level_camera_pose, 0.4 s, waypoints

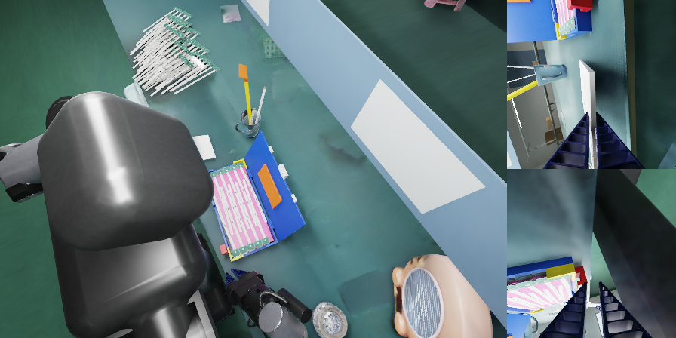R -77 895 38, -50 77 41, -82 -28 -50, 18. L -356 896 483, 84 48 23, -46 88 -14, 10. Camera 969, 0 91 42, 100 0 0
R481724259450577541418472450018 L411724371584548523454588486010

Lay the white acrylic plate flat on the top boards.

R481724259450577541418473450020 L416705371589544513457590492000
